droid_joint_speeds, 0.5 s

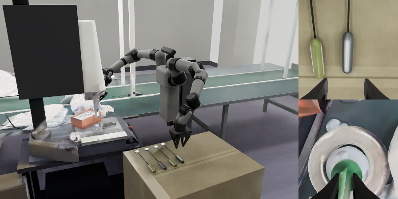R joints -75 64 -81 -89 86 39 -4, 512 -309 129, 40 16 -90, 32 -95 -2, 13. L joints -67 95 -78 -61 2 -41 -62, 261 627 174, 0 0 -100, -100 -8 0, 37. Torso joints 547. Base. Camera 840 1690 867, -34 -88 -34, -93 36 0

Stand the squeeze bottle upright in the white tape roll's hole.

[0.01, 0.00, 0.00, 0.00, -0.01, -0.01, 0.00, 1.00, 0.00, 0.00, 0.00, 0.00, 0.00, 0.00, 0.00, 0.57, 0.000, 0.000, 0.000, 0.000]
